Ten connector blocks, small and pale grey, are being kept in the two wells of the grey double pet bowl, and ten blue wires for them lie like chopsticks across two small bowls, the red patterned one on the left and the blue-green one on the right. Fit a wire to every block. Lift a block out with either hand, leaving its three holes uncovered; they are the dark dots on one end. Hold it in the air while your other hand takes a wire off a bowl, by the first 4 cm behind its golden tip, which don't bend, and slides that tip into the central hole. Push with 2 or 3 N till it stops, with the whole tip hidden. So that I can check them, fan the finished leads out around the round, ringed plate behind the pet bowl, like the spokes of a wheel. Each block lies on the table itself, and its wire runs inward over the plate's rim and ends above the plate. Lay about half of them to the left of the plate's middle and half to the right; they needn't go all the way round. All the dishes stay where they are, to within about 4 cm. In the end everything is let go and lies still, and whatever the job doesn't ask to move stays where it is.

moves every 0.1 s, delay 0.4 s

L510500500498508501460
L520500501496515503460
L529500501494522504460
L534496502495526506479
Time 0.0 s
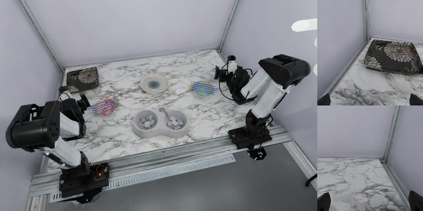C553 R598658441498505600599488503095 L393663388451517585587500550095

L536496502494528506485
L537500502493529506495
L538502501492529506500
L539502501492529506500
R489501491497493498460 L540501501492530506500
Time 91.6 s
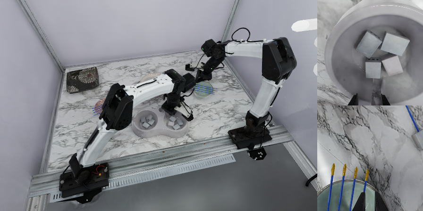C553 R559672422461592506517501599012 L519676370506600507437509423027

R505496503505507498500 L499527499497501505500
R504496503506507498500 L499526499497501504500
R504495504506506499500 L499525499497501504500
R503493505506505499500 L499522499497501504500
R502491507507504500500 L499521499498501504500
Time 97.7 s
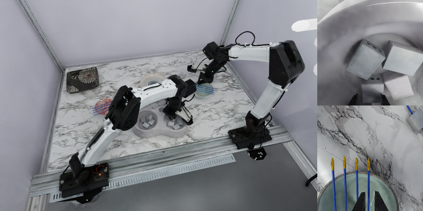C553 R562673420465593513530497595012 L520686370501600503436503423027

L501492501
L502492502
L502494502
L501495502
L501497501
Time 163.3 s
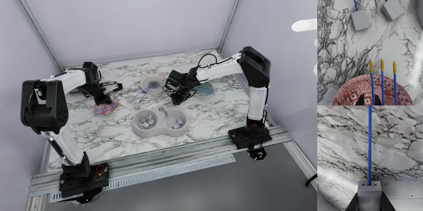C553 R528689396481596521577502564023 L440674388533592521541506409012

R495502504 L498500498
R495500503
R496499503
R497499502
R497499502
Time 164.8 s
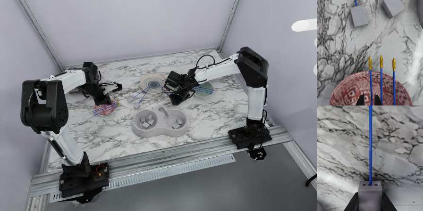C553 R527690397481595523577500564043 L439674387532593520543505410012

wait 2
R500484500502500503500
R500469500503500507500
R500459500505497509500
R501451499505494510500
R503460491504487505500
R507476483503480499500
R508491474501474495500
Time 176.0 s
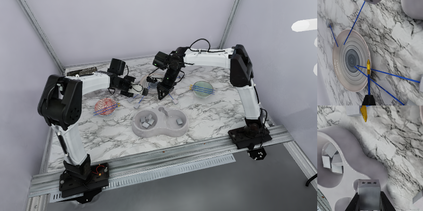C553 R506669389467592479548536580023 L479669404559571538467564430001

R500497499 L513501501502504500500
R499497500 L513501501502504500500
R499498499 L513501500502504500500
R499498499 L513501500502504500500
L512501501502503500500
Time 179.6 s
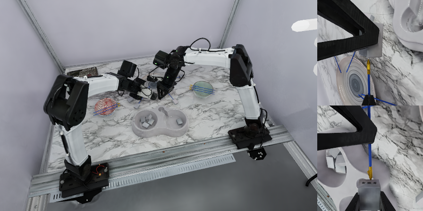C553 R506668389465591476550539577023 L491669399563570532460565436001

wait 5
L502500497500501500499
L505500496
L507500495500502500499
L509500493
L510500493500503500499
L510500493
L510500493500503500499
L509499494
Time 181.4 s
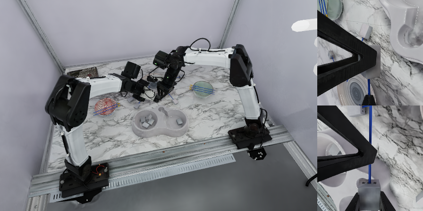C553 R506668389466591476550539577023 L495669396564571530457565438001

L503499498
L503499498
L503499498
L503499498
L502499499
L502499499
L502499499
hold
L502499499
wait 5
L500500500500500499515
L498500502500500499515
L498500502500500499519
R504501498 L493501506501498501507
R507502497498500497490 L489502509501496502505
R507502497498500496490 L488504509501496502500
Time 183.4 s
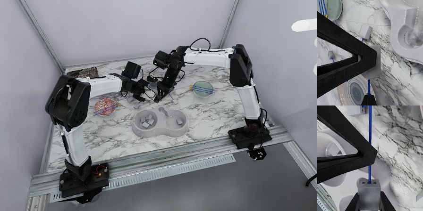C553 R505668389464590477549539578023 L497669395565570528456565438015

R507502497498500497490 L488504508501496502500
R507502497498500497490 L488504508501496502500
R505501498 L489504507501496502500
R503501499 L491504506501497502500
R502501499 L485500505501497502500
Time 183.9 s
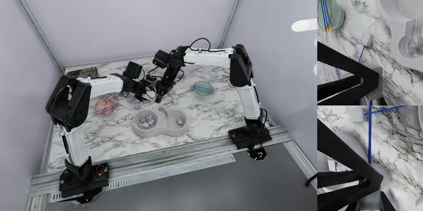C553 R505668390464590477549539578023 L498668394567569527456566439022

L481495504501497502500
L476489500
L472483496
R509503512503496500490 L485485486499502505500
R518506523506492499490 L499492477498505509500
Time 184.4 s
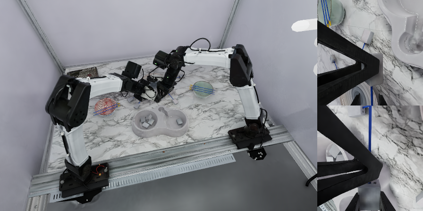C553 R506668389465591476550539577023 L496668396566570529457566438022

R521507526507491499490 L509500475497507509500
R526509530509488498490 L517505475497508512524
R528510530511486498490 L521505477498508513524
R530511532512483498490 L523507479498508515516
R524508524510486498490 L516510483497505512500
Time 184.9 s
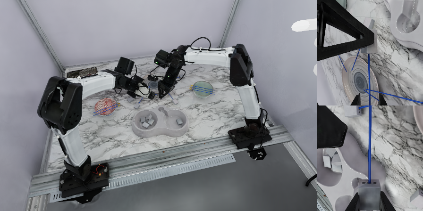C553 R509669394466591477548538579023 L490664395562572529454565439022

R524507526510485499490 L514519482495505514500
R525507527511484498490 L513525481494505516500
R529509532512483498490 L518524479495506518500
R524507526510486498490 L515519482496505515500
R525508528510486498490 L515519480496506515500
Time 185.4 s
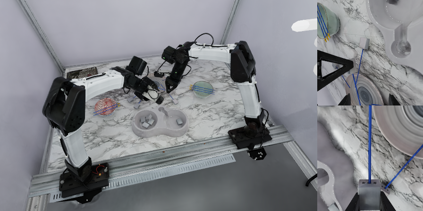C553 R519672405470594482538529588023 L500662388558578524441560446045

R525508527511485498490 L513520481496505516500
R528509532512483498490 L516521480496506518500
R523508526510486498490 L510520483496505515500
R522507530511486499490 L512521478495506516500
R522508531512485499490 L511520479495506517500
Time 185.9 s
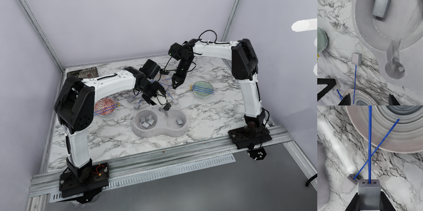C553 R528675415473595487525520595023 L507665383548586519430551450045

R525511535512483498490 L516520479496507519500
R520509529510486498490 L510519482496505516500
R519514529511486498490 L510521476495506518500
R515520525510486498490 L507521476495506518500
R515524523510486498490 L510519479496506518500
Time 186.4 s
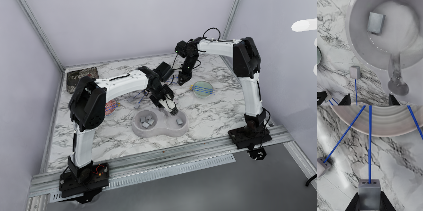C553 R538677426476597493512510599023 L516667379538591515420540455045

R513524521508487498490 L506520480496505517500
R509523516505491497490 L503520478496505517500
R503522511503493497490 L500518481496505516500
R500524505501495497490 L498516483497504515500
R499526502499496496490 L497516485497503514500
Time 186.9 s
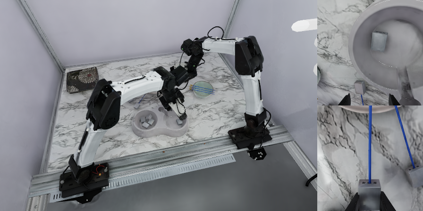C553 R546681434477597499499501600023 L525670374527596511412529462045

R499525501498497496490 L495516485497503513500
R500525501498498496490 L496515486497503512500
R500524501498498496490 L496515486497503512500
R499522501498498497490 L497514487497503512500
R499520502499498497490 L495514488497503511500
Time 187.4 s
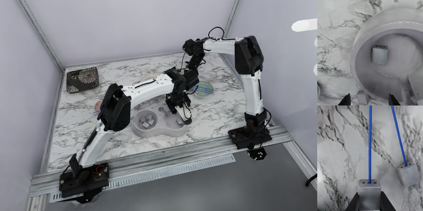C553 R547683437477597501495498600023 L528672370519598510408521466045

R499518502499498497490 L492514488497502510500
R498516502500498498490 L489513489497501509500
R498515502 L489512491497501508500
R498515502 L490512492498501507500
R499515502499498497490 L491511492498501507500
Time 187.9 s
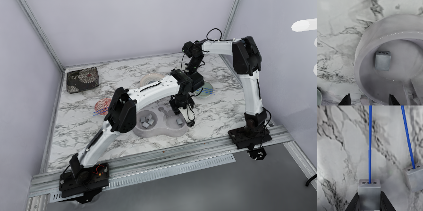C553 R547685437478598499495500600023 L531673369514599509407517468045

R499514501499499497490 L492511493498501507500
R500509501 L493511493498501506500
R498501502 L496509496498501504500
R498498502 L498503499
R498498502
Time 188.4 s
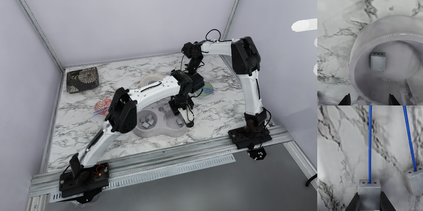C553 R547689437480598498494501600023 L529673367511599508406513468045

R498498501 L501497502
R498498501 L501497502
L501497502
L501497501
L502497501
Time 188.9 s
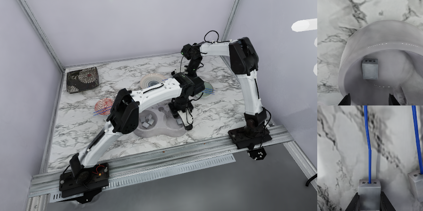C553 R547690438481598499494500600023 L528676366507600506405509469045

R500500498 L502498500
R500501498 L501498500
R500500498 L502498501
L501498500
L501498500
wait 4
R501501499500500500522 L500508500499500501490
R501500500500500500522 L501518500498500503490
R501500499500500500519 L501526500497500504493
R501501499 L500534499496500506500
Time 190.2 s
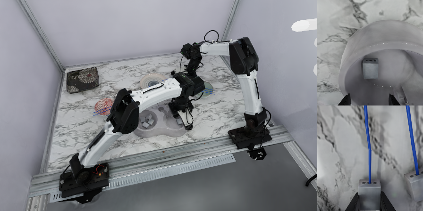C553 R547689438481598499494500600023 L528676366507600507405509469045

R501486499502500502500 L498530498497500505500
R501470499505500504500 L498519498498500503500
R501471499505500504500 L499508500
R500472500505500504500 L498506499
R499478501504500504500 L498506499
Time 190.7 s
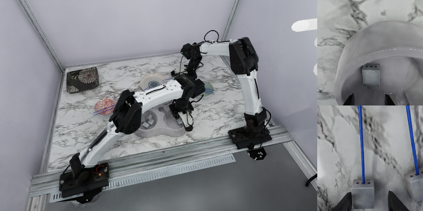C553 R547689438481598499494500600044 L528683366504600504405505469036

R503473495504503504500 L499506499
R506463491504505506500 L499506499
R514458481504510509468 L499505500
R518456475505515511468 L499504500
R519466474503516511479 L499503500
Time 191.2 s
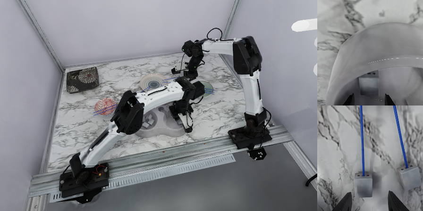C553 R547684438478598502494496600044 L528684366503600504405504469036

R517475475502517511500 L500503500
R513482480502516511500 L500505500499500501500
R513488482501515511500 L500504500
R511487486501514510500 L501504500
R506486494502511509500 L501504500
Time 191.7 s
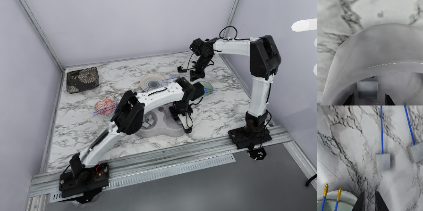C553 R554673427473596508506493600012 L528685366502600503405503469036

R504491497501509508500 L501505500
R503497497501507506500 L501505500
R505501496500507505500 L501506500
R504500497500506505500 L501507500
R503497498501506505500 L500507500499500502500
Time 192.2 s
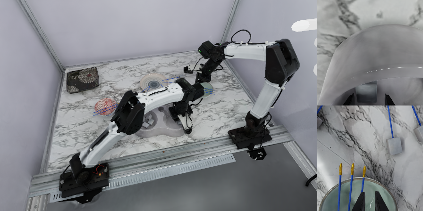C553 R558671420468594512520494598012 L528686366502600503405503469036

R503496499501506505500 L499508500
R503497498501506505500 L499508499
R503497499501505505500 L500504500
R501496501501504505500
R500494503502503505500
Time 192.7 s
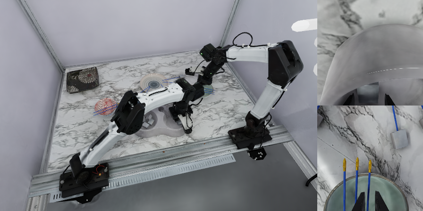C553 R560674417468594511525497597012 L528687366502600503405503469036

R499492504502502504500
R499493503502502504500
R499493503502502504500
R500494503502502504500
R500496502
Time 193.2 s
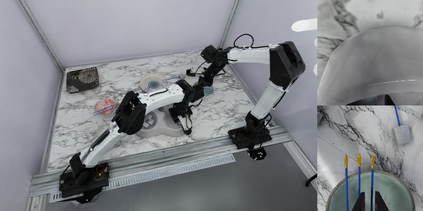C553 R561675416468594512527498596012 L528688366501600503405502469036

hold
hold
hold
hold
hold
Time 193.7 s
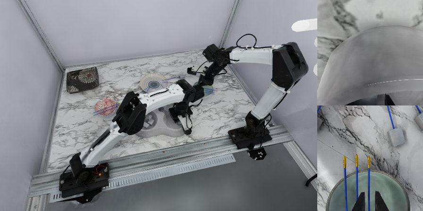C553 R561673417465592514530497595012 L528688366500600502405501469036

R500505499498499498500
R500509499497499498500
R500512499496500497500
R500516499495500496500
R500514500496500497500
R500509500497500497500
R499505501
R499504501
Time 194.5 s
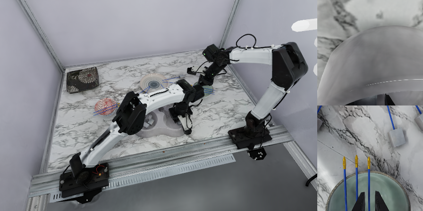C553 R561675416465593513530498595012 L528688366500600502405501469036

R499504501
R499503501
R499503501499499499487 L501500501500500500474
R499500502500499499487 L501500501500500500474
R499497502501500500495 L500500501500500500483
R499497501 L498500499499500500488
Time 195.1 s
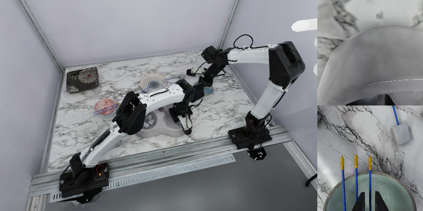C553 R561677416467594511530500595012 L528688366500600502405501469036

L497500499499500500488
L498500499499500500488
L498500498
L498500498
L498490498501500499490
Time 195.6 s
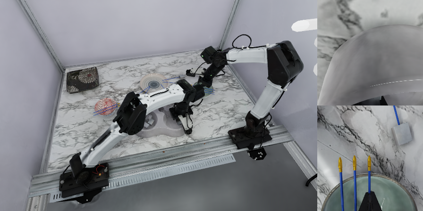C553 R561677416467594510530500595001 L528688367501600503405502469023

L498479499502500497490
L498465499503500495490
L499450500504500493490
L499445502504495492490
L497444502502490492490
L493455503499483494490
L490465504496477495490
L486471507494473496490
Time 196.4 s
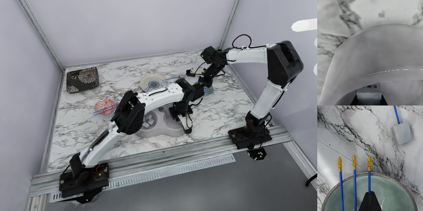C553 R561677416467594510530500595001 L528683366504600505405505469023

L483475508493470497490
L484478507493469498490
L484483505492469499490
L484488503491470499490
L484493502490470500490
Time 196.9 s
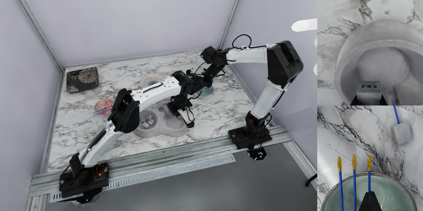C553 R561677417467594510530500595001 L526675368506600503414507449023

L484496503489469500490
L484496504490469500490
L486496505490469500490
L486498504490469500490
L486497504490469500490
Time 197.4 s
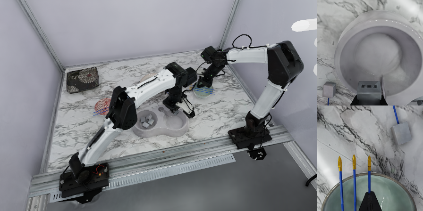C553 R561677417467594511530500595001 L520671370507600498436503423023

L486498504490469500490
R499491501504496502499 L485498503489470500490
R497481501508491503499 L485498503489470500490
R490478501512485504499 L484498502489470500490
R484481502514479504499 L484496502489469500490
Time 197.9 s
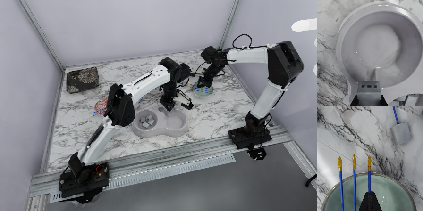C553 R561677417467594511530500595001 L516670373509599492466496406023

R478490502514475503499 L485493502490469499490
R473496504515473503499 L488487504492469497490
R470497506516472504499 L489483505493469497490
R468498507516472505499 L491479507494469496490
R468500508516472506499 L492477508495470495490
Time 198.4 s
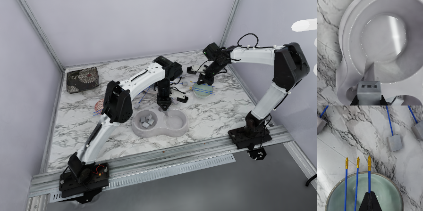C553 R559671417463591516518490598001 L510673375509598483499483401023

R467502507516472505499 L491479507495470495490
R466504507516471505499 L490480507495470496490
R466505506516471505499 L492480509495469496490
R465504506516471505499 L493480510496469495490
R465503506516471506499 L492481510495469495490
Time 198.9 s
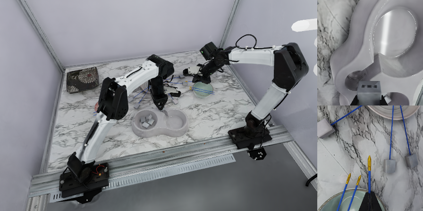C553 R551668419454587521490472595001 L504673376513596477533474409023

R465501506517471506499 L492481509495470496490
R465501505517471506499 L493479511496470496490
R465502505517471506499 L496480513496470496490
R465502504516470506499 L498481514495470496490
R459502505515471506499 L505481520498474494490
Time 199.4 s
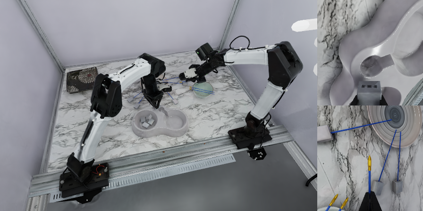C553 R542669422446581521465456582001 L499673379519595475562468428023

R453502505514472506499 L510481525500478493490
R447502496510476506499 L512482521502485494490
R447504486507479505499 L512483517503491494490
R452505479504482504499 L507493509501495496490
R461506472502484503499 L504498506500497497490
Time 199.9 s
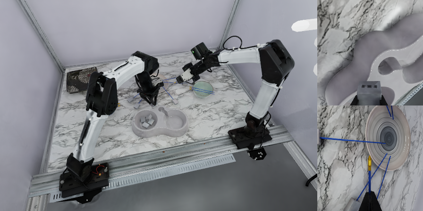C553 R531668425437576517446441560001 L497672383526594476581465453023

R470506470500486502499 L504498506500497497490
R478508470500488502499 L504499506500498497490
R482508473499490501499 L503499505500498498490
R485508477499491501499 L502499505
R488508481499492501499 L501498504
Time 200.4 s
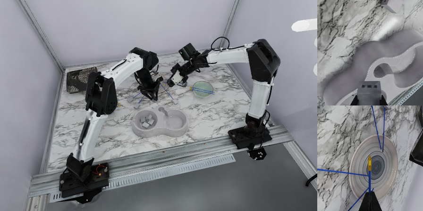C553 R515667419432573509437436544001 L499668386531593481583464457023

R490508483499493501499 L501497502
R491508485499494501499 L501498501
R491508485499494501499
R492508485499494501499
R492508486499494501499
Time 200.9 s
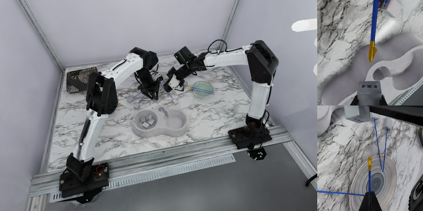C553 R511667412432573504434436540001 L500668388533593481583462458023

R493508487499494501499
R494508489499495501499
R495508492499496501499
R496508493499496501499
R496508494499496501499
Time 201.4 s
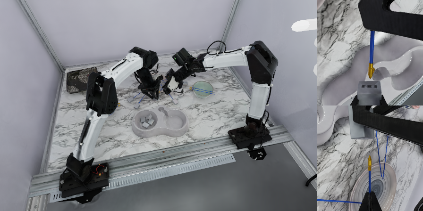C553 R509667409431573502433436537001 L500667388533593482583462458023

R496508494499496501499
R496508494499496501499
R497508494499497501499
R498509495498497500499
R500509497
R502509498
R503506499
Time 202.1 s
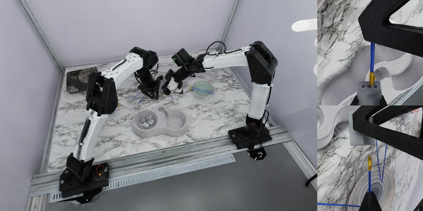C553 R508667407430572501433435536001 L500667388533593482583462458023

R503502500
R502501500
hold
hold
hold
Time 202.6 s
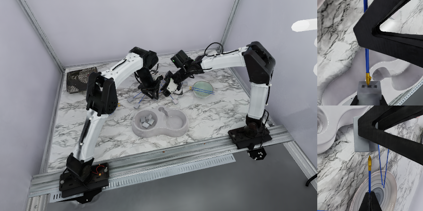C553 R507669406431572498432436535001 L500667388533593482583462458023

hold
hold
R500501500
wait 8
R499500498
R498500495500499500499
R498500496
R497499497
R498499498
R498499498
R498499498
R498499498
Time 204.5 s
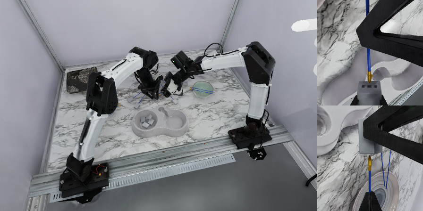C553 R507670406431572497432436535001 L500667388533593482583462458023

R498499499
hold
hold
hold
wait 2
R500499502
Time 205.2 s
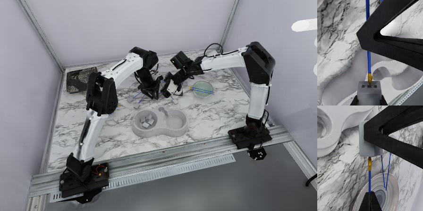C553 R507670405431572497431436535001 L500667388533593481583462458023

R501499504501501500499
R501499505
R500499504
R500499504
R500499505
R500499505
R500499504
R500499504
R500499503
R500499503
R499499502
R498499499
R496498496500499501499
R496498496
R497498497
R497498497
R498498497
R498499497
R498499497
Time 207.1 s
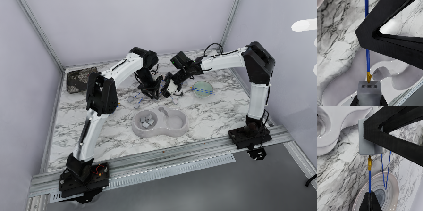C553 R507670406431572498432436535001 L500667388533593481583462458023

R498499497
R499499498
R499499498
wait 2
R498500496499499500499
R497500493
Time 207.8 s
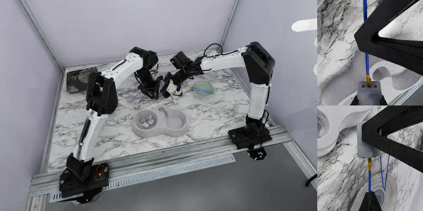C553 R506670405431572498432435534001 L500667388533593481583462458023

R496500491499498500499
R495500489500497500499
R495500489500497500499 L501500501
R495500489500497499499 L502500502
R496500491 L502500502
R497501493 L502500502
R499501495 L502500502
R500501498 L502500502
